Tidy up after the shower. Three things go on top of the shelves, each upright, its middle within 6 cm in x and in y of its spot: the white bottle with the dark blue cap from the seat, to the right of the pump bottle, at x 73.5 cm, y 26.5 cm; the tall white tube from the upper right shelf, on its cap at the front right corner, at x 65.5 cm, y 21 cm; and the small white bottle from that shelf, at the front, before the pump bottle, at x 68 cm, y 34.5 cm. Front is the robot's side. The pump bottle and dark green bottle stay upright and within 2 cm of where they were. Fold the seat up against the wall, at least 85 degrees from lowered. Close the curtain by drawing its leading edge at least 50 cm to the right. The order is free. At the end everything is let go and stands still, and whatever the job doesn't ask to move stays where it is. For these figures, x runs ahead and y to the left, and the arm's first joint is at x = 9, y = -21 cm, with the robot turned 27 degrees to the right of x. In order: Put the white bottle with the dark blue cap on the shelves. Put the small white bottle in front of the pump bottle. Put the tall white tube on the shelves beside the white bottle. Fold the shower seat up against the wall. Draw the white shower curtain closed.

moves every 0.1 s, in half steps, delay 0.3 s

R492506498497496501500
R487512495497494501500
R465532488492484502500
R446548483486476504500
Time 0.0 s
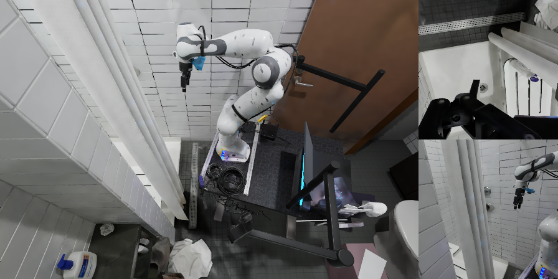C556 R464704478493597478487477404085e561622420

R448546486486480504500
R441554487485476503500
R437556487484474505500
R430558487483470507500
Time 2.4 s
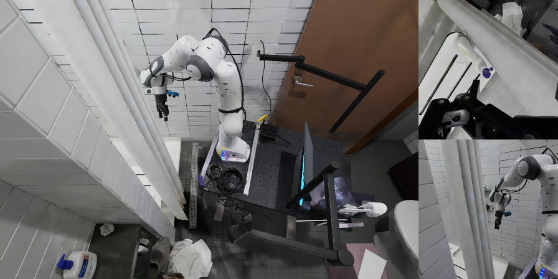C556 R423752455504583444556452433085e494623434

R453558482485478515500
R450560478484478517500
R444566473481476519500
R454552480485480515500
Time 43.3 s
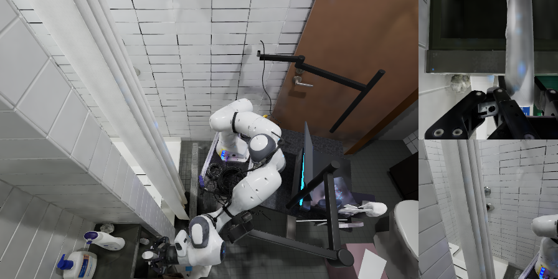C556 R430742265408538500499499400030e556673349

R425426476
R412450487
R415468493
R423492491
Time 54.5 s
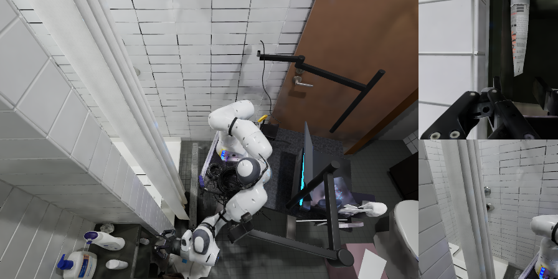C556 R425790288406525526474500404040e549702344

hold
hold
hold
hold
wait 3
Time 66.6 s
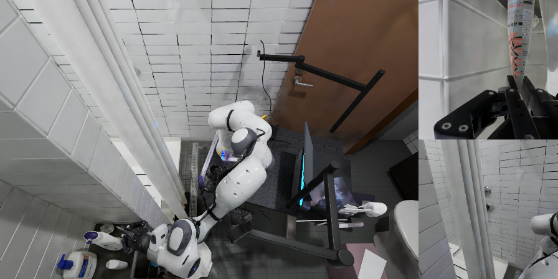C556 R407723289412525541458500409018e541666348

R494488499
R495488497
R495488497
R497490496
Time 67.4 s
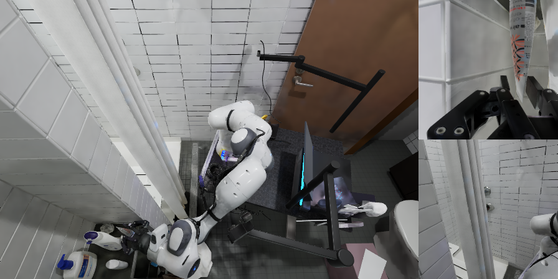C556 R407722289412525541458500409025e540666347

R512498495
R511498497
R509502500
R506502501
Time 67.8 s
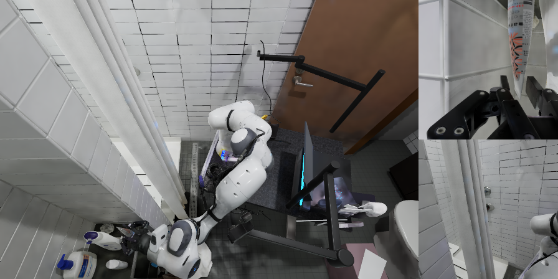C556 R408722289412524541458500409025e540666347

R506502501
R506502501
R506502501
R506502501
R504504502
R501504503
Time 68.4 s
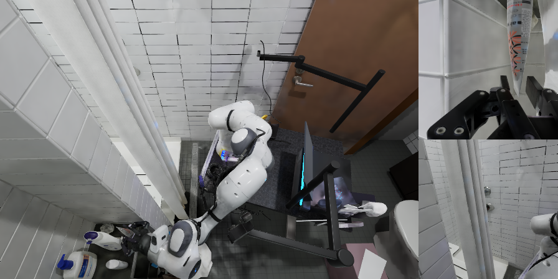C556 R408721288412524541458500409025e541666347

R500504504
R498504504
hold
hold
hold
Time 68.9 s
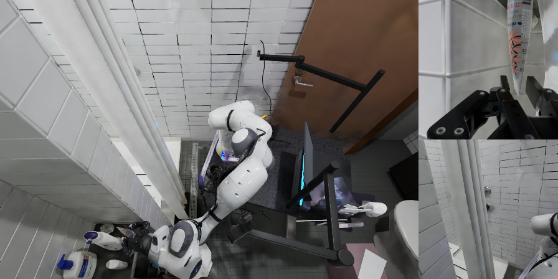C556 R409722289412524541458500409025e541666348

R522496489
R545492479
R571486477
R591482478497504496500
R580482486496504495500
R576480511491510491500
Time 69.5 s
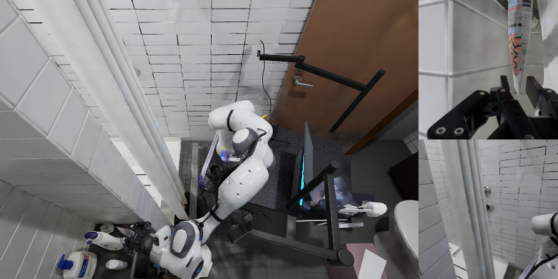C556 R413721287412523541459501409025e543666348

R569478537490514488500e534458529
R561480551490518485500e530454532
R559480568488518484500
R558482578489520483500
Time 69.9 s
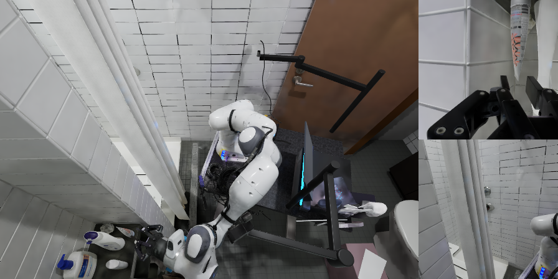C556 R425719286413524543456500410025e549664350

R559484590488520480500
R545490574489516483500
R545492576487518482500
R550494581487520482500
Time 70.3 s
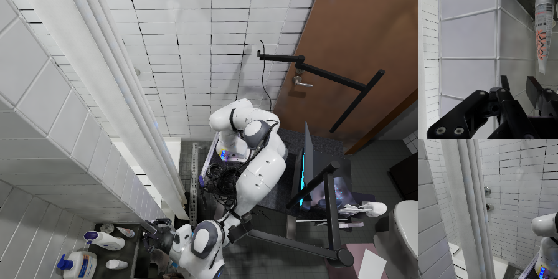C556 R433716295418529550448500415025e554658355

R557492589485522481500
R547496573486518484500e515446549
R551498575485518485500e514444555
R553498580486520484500
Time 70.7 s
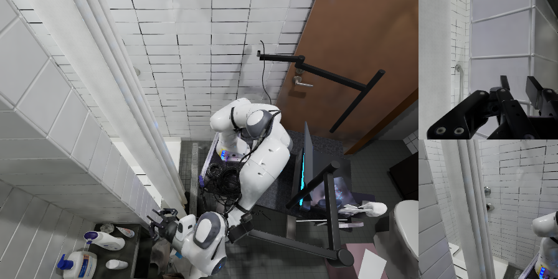C556 R439714305425536556441501420025e556651360

R557498589486522484500
R547500573485518485500
R548502575483520484500
R551504579484522483500
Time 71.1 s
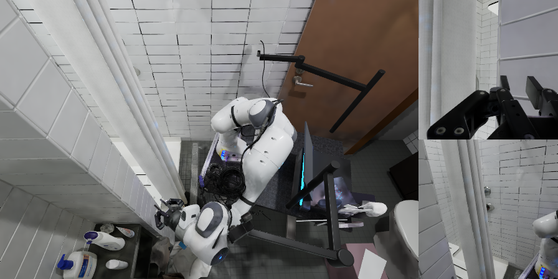C556 R446712315433543560434502425025e559645367

R557504589484526480500e495442570
R546506572486520484500e494452558
R547508573484520483506
R552510577484522483506
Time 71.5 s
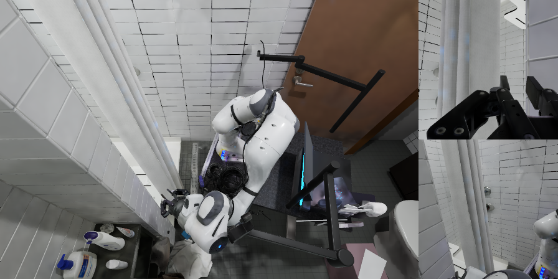C556 R452710326441549564427503431025e559638374

R551510579484524483500
R553512580484524483514
R550514581485524481514e487458568
R549516578485524481527e491466563
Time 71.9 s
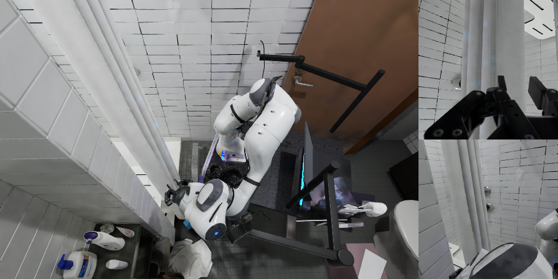C556 R458709336451556567421504438031e560633382

R545516576487524482519
R544516575486524484531
R544516575486524484525
R543516584487526482526
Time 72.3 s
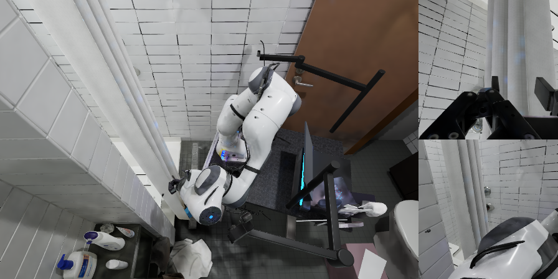C556 R465709347463564567416508446051e560628391

R542514591485528481517
R534512577488522484509
R530510580488522484500
R531510587486522484500
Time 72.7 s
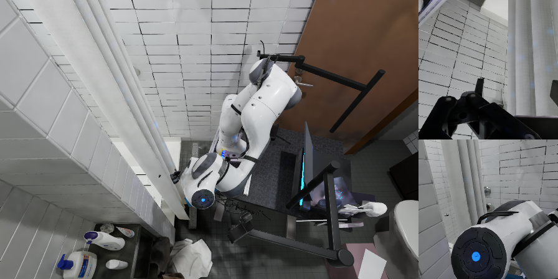C556 R470710358477571567411512456084e561625398

R533508595486524484500
R534508602483526484500
R533510604482526486500
R534512606481526485500
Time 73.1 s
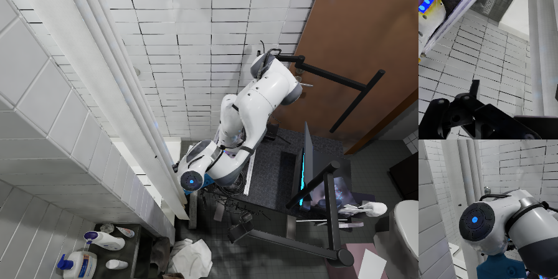C556 R474711369491577564407518466085e564625404

R534514606479526484500
R534516606478526486500
R534518602478524486500e559538520
R534520602475524487500
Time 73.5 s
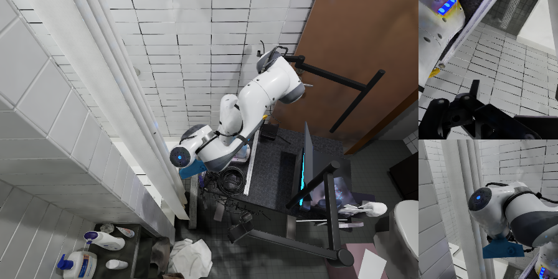C556 R477711383506582557405523478085e569627409

R535522600475526487500
R532524597475526487500
R528526596474528489500
R526530596473528488500
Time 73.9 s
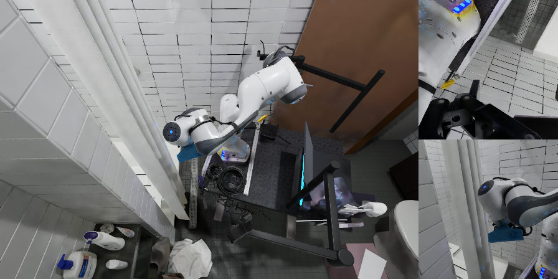C556 R481713397519586547405528487085e575630412

R525530588474528489500
R522534591474528489500
R518536594474528489500
R514536584478524490500
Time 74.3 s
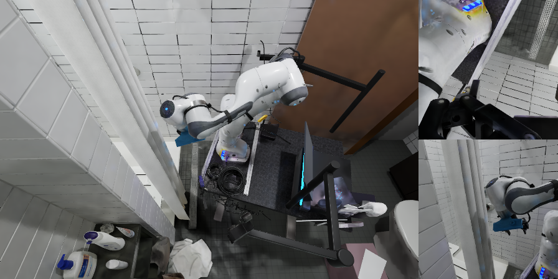C556 R484716410530590532406533496085e578632413

R505544584475526491500
R499552583475528491500
R495550572479526493500
R487560568478528490500
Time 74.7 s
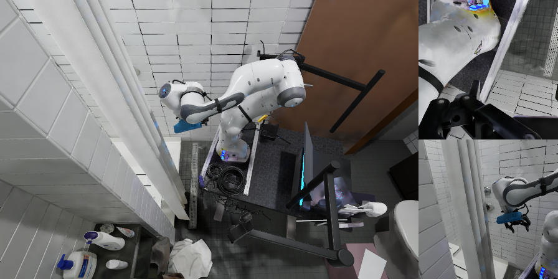C556 R486719422538591515407538504085e576632410

R479568566476528490500
R476566558478524490500
R470574552477526488500
R459576546477526488500
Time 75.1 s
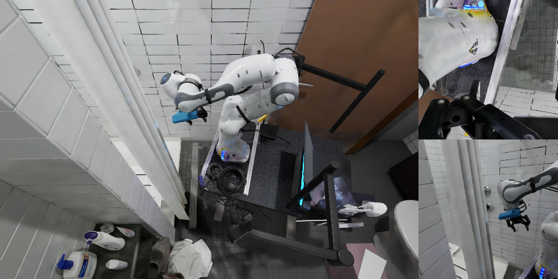C556 R484725432540592499409540512085e568627409

R452576543476526490500
R445580536476526490500
R440584527476526490500
R436588523476526490500
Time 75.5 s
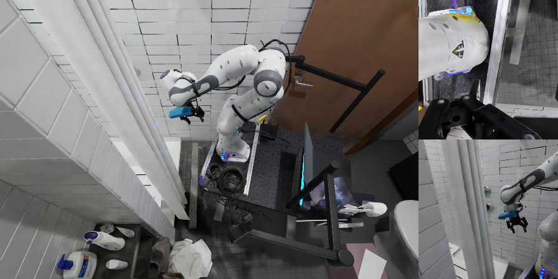C556 R480735438541590484412544518085e552619413

R451570515481520492500
R450572514483520493500
R444574511483520493500
R438580510482522495500
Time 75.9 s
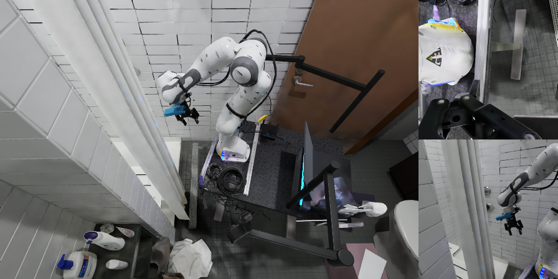C556 R471745442541586470415548523085e533615421

R452568509485518494500
R451574510485518494500
R448578509485518494500
R440584507484520496500
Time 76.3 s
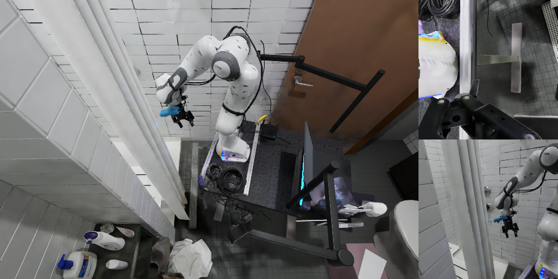C556 R463753443538583460418551527085e517616429

R452574506488516496500
R452578506488518496500
R450582505488518496500
R442586503486520497500
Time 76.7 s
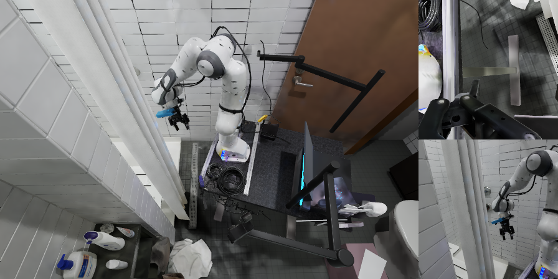C556 R455762443535580452421553530085e503620435

R455574503488516496500
R453578502488516498500
R449582498488518498500
R441588496488520498500
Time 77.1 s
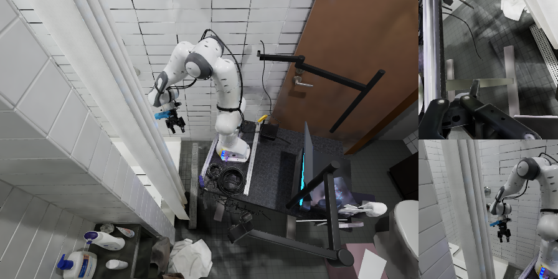C556 R448771443531577445423555533085e491626441

R454576496490516497500
R454580498490516497500
R450584496489516499500
R442590494488520501500
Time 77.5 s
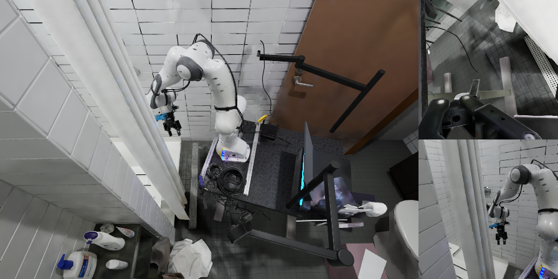C556 R440780443527574438426557536085e482633446

R455578494489516499500
R455582494489516499500
R451584494489518499500
R443590492488520501500
